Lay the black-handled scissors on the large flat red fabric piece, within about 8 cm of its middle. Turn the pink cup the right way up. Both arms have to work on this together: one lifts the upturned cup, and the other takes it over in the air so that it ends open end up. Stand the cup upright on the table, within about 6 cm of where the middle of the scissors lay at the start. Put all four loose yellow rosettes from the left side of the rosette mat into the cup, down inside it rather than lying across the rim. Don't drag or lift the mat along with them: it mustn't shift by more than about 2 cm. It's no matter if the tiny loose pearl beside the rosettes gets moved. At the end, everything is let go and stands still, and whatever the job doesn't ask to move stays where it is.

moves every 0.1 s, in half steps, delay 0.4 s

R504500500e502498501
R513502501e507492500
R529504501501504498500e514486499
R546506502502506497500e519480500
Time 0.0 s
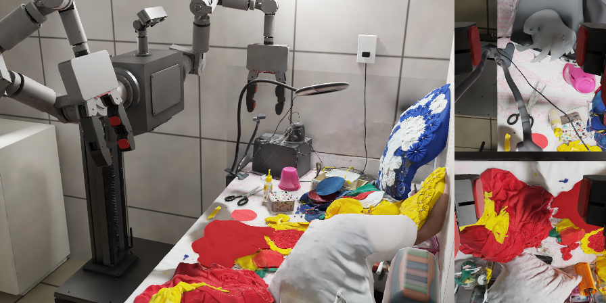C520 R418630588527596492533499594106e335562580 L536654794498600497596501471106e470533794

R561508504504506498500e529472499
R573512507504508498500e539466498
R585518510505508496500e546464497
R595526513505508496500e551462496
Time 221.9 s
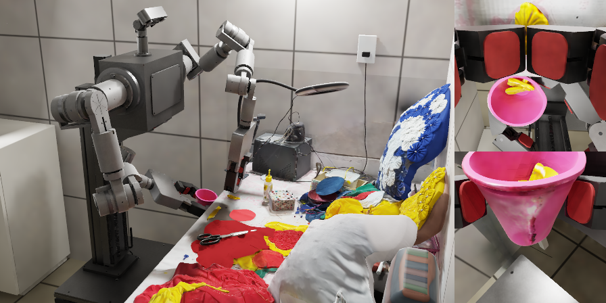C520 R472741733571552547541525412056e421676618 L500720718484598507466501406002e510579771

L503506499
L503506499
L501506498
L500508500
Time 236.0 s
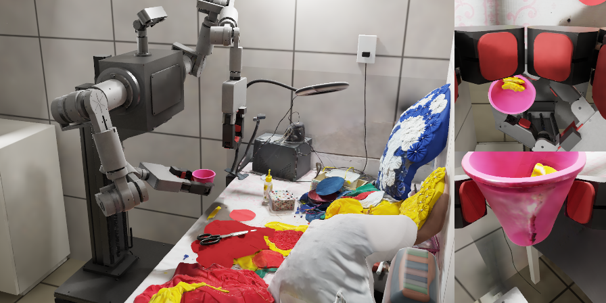C520 R471715737576533556557506418056e424675618 L500677720497600494466493406000e492542790

hold
R550510486500506500500e517490491
R668522450498518499500e553462474
R755512414498530499500e578438460
R717494419503526499500e564446468
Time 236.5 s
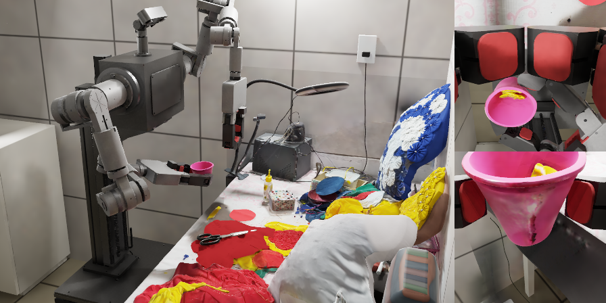C520 R471709737577529557559502419056e426673617 L500677720497600494466493406000e492542790

R596494460502512501500e527474486
R519500493
hold
hold
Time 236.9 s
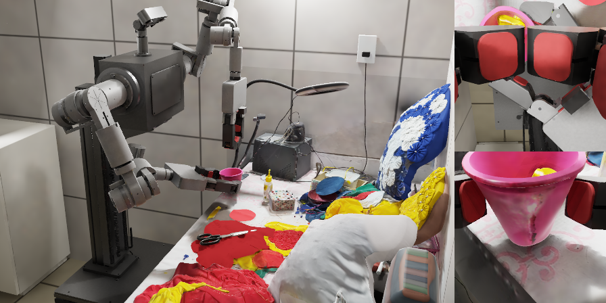C520 R506712725585529545547501412056e435667613 L500677720497600494466493406000e492542790

hold
R500504500 L500500500500500500540
R500508500 L500500500500500500540
R500510500 L500500500500500500540
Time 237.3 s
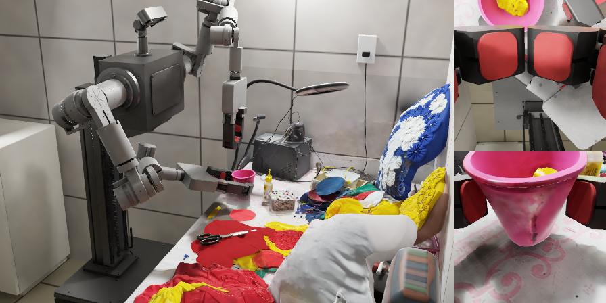C520 R514712722586530542544502410056e438664611 L500677720497600494466493406000e492542790

R500508500 L500500500500500500540e478488494
R500506500 L500500500500500500540e474486493
R500504500 L500500500500500500529
R500506500 L500500500500500500514
R500506500
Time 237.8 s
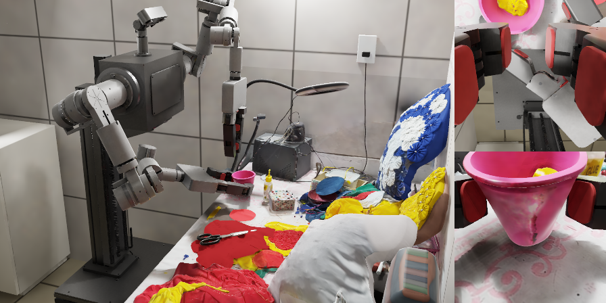C520 R514713722586529542544501410056e437664611 L500677720497600494466493406069e492542790

R500506500
R500506500 Le481492496
R500504500 Le481492496
R499502502
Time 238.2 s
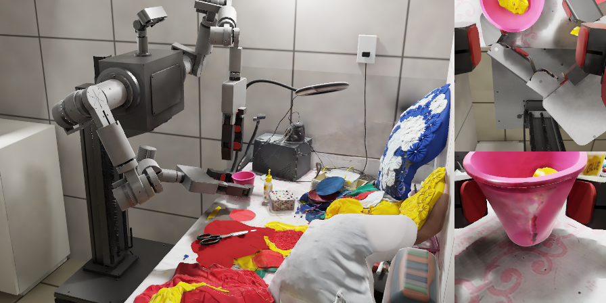C520 R514714722586529542544501410056e437664611 L499677720497600494466494406106e489541789

R500504500
R500504500
R500504500
R500506500
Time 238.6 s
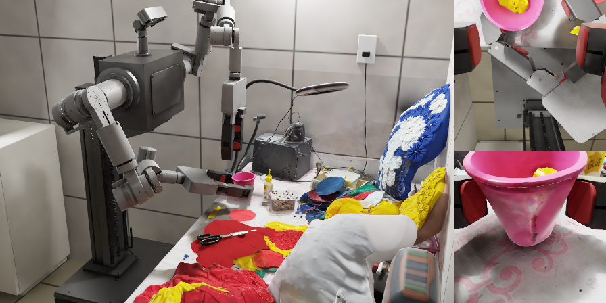C520 R514715722586529542544501410056e437664612 L499677720497600494466494406106e487540788

R500506500
R499504502
R500504500
R500504500
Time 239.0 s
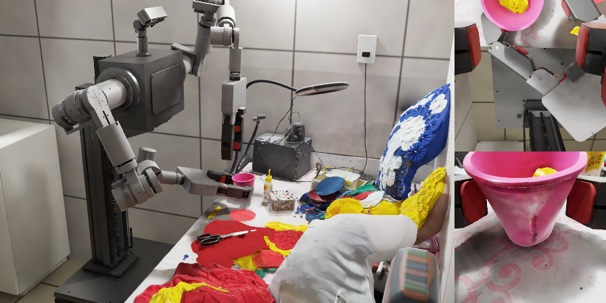C520 R514716722586529542544501410056e437665612 L499677720497600494466494406106e487540788

Le489496498
Le491496499
hold
hold
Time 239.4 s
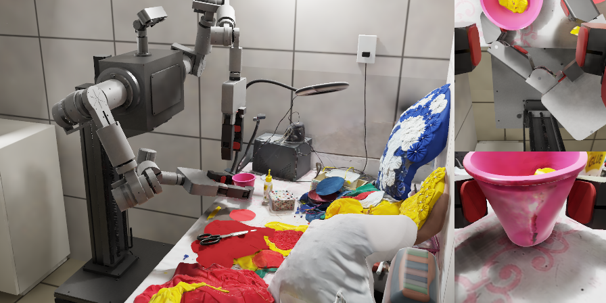C520 R514716722586529542544502410056e436665612 L499677720497600494466494406106e487540788

hold
R500502500500500500540
R500500500500500500540
R500500500500500500536
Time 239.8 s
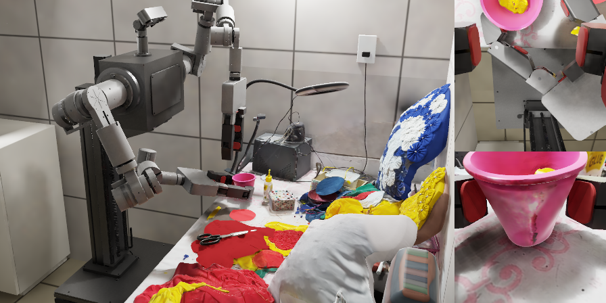C520 R514716723586529542544502410056e436665612 L499677720497600494466494406106e486540788

R500498500501500498516
R501500498501500498506
hold
hold
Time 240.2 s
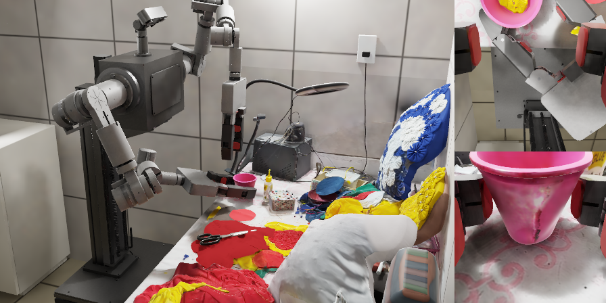C520 R514717723586529543544502410095e436665612 L499677720497600494466494406106e486540788

hold
hold
hold
hold
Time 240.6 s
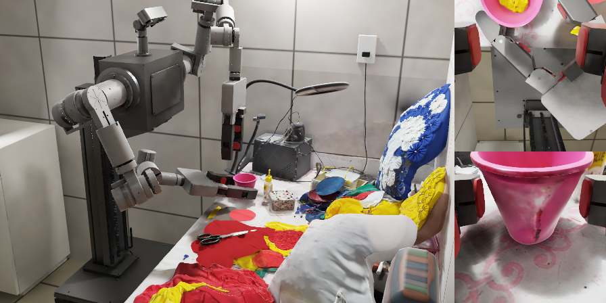C520 R514717723586529543544502410106e436665612 L499677720497600494466494406106e486540788

hold
R489492498e499500497
R462474489e493504489
R435456477499498497500e486506477
R424450463e482506473
R435458456499502502500e483506474
R460474466e489504484
R483490485e495502492
R496498495
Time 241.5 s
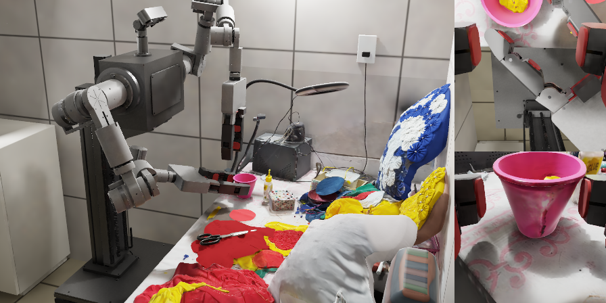C520 R504710720585528544545502411106e434666609 L499677720497600494466494406106e486540788

hold
hold
hold
hold
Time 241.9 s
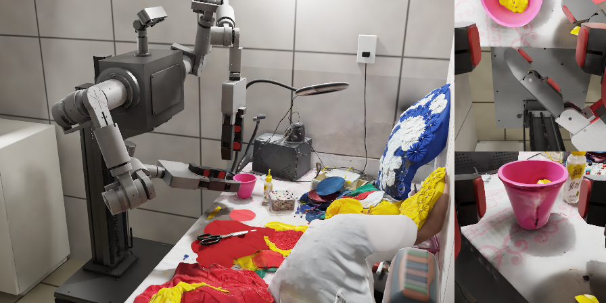C520 R497705715586529543544502410106e432667606 L499677720497600494466494406106e486540788

hold
hold
hold
hold
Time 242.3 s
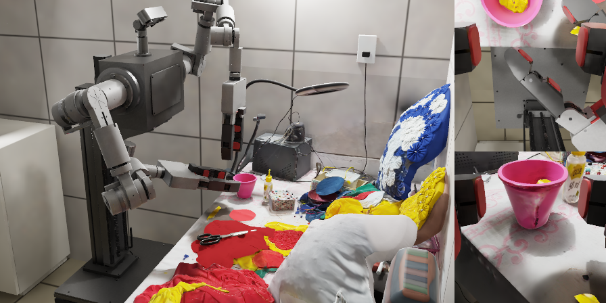C520 R497705715586529543544502410106e432667606 L499677720497600494466494406106e486540788

hold
hold
hold
hold
